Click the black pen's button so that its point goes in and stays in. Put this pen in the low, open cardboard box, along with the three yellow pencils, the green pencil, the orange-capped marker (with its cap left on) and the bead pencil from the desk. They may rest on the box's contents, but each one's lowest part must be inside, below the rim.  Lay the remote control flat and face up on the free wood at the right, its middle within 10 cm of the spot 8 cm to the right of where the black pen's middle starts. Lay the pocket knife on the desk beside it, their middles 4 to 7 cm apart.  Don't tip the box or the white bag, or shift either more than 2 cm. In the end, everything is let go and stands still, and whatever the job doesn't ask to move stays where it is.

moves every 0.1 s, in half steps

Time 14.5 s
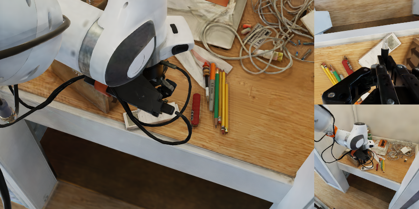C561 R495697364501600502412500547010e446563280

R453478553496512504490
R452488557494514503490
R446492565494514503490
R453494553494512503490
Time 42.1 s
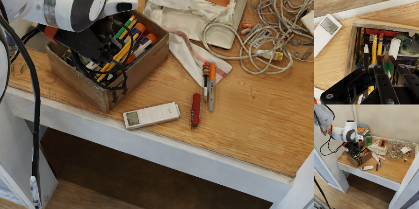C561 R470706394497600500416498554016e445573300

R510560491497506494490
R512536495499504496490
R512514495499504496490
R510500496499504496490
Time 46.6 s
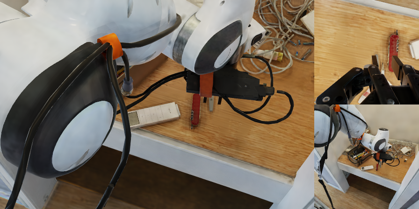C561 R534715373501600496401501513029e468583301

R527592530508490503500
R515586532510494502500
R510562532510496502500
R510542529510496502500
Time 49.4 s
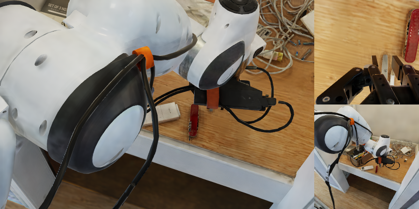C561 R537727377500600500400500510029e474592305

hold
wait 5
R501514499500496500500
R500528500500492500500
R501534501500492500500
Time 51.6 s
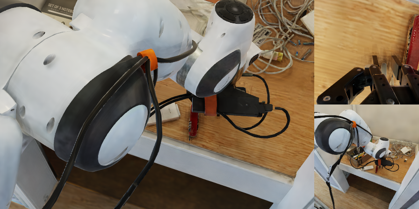C561 R535733376500600499400500507023e475594307

R524510524501498499494
R523512525
R518512526
R514512522
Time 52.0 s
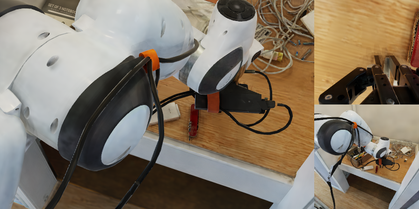C561 R537733378501600500400501507020e476595307

R510512523
R509512525
R506512522
R505510517
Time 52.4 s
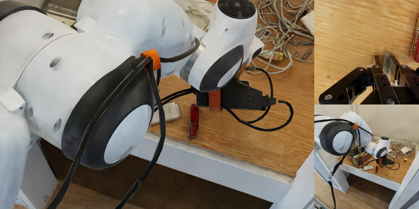C561 R538733380501600501400501506020e476597308

R504510510
R504508507
R503508506
R503508506
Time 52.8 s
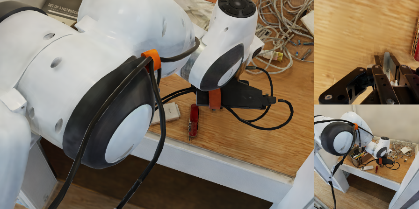C561 R538733381501600500400501506020e476597309

R503508506
R504506504
R504504502
hold
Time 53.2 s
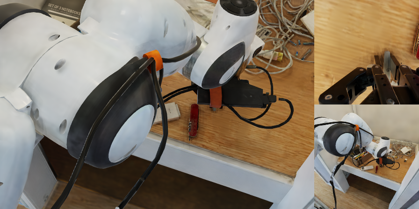C561 R538734382500600499400500506020e476599309

hold
hold
hold
hold
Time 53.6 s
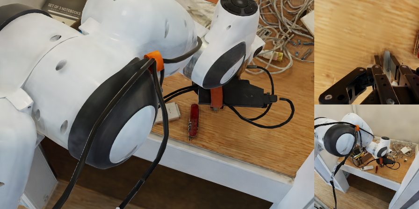C561 R539734381500600499400500506020e477599309

hold
R499498499501502501480
R497498500500500500480
R497498500500500500483
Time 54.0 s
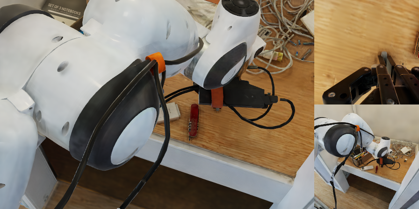C561 R539734381500600500400500506009e477599309

R497498500500500500491
R497498500500500500491
R497498500500500500491
R499474499
R499450499
R483412502500506500491
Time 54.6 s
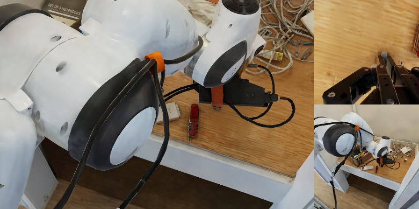C561 R539732382500600500400500506009e476597308

R467382503500510500491
R433372507500520500491
R403374506499528499491
R381384505497534500491
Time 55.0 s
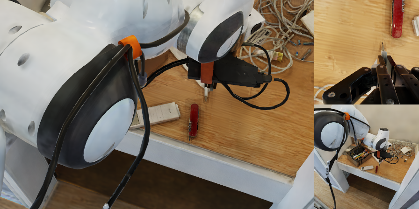C561 R532715386499600500401499517009e470588305

R374392504497536500491
R373402499497538500491
R376410497499540499491
R370430499499534499491
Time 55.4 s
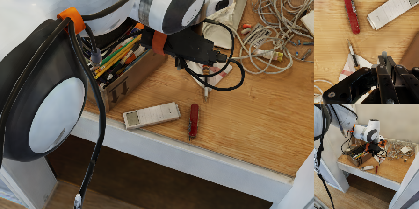C561 R513701390499600500406499535009e460578301

R364448502499530499491
R358470504499526499491
R358486507499524499491
R359496508500522497491
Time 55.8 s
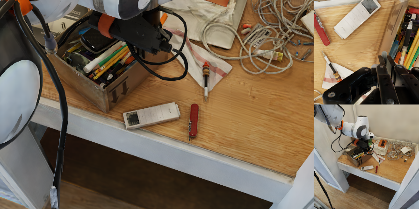C561 R492697393498600499412499547009e451573298

R361500513500522497491
R386518511503518497491
R412534510504514496491
R455554501506508497491
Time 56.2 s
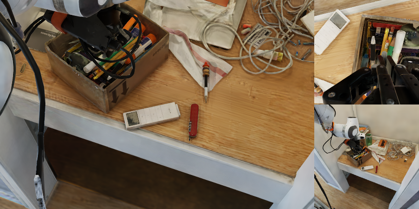C561 R473700395499600498416500554009e446573299

R486566496504506499491
R503566497
R508560500
R510540505
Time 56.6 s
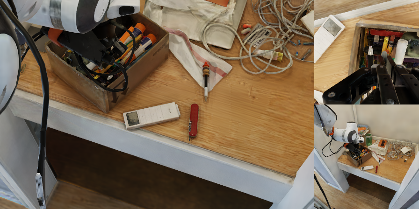C561 R471709394499600497417501555009e446575302

R510522508
R510508508
R508502509
R508502509
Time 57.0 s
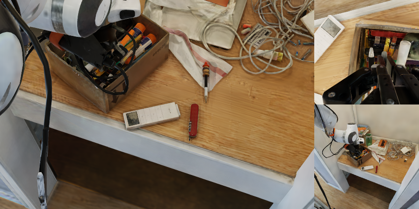C561 R472710394499600497417501555009e446575303

R507502507
R507502505
R504504502
hold
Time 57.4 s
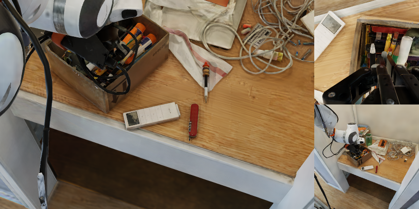C561 R473710395500600499417500556009e446575303

R497504500
R494502500
R494500500
R496498501
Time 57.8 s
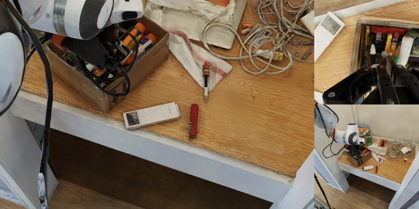C561 R473711395499600499417500556009e446576303

R496498501
hold
hold
hold
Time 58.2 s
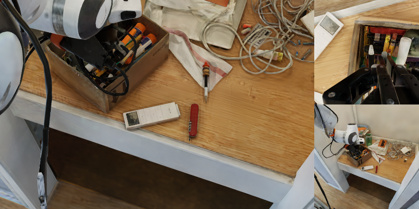C561 R472711395499600499417500556009e446576303

hold
R501498499500498500514
R501498499500498500513
R501498499500498500513
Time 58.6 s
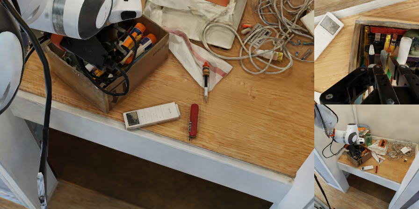C561 R472711395499600499417500556020e446576303

R501496499
R500472500
R500448500
R530426497500494500500
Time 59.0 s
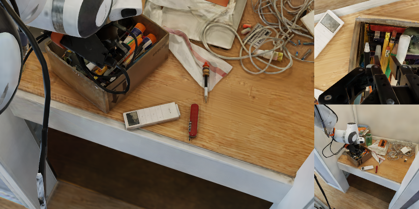C561 R473708396500600501417499555022e446575302

R559410490497488500500
R603430483497480500500
R634456478496474501500
R654488477496470501500
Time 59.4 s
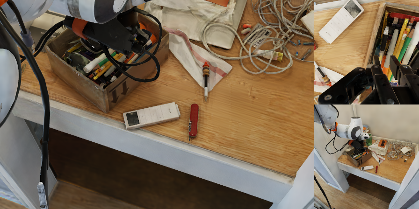C561 R487698394501600501412500547022e449573298

R658508478494470503500
R655532487496464504500
R650550493496460504500
R642572499496456504500
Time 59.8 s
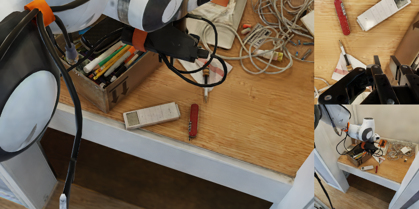C561 R511700390501600501405501530022e457576299

R636588501496454504500
R619596506496454504500
R606600510498456504500
R574598516500470503500
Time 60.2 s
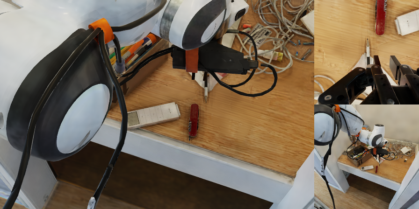C561 R528713387500600499400501508022e467586305

R551596521501482501500
R527586521501492501500
R514576522
R510552518
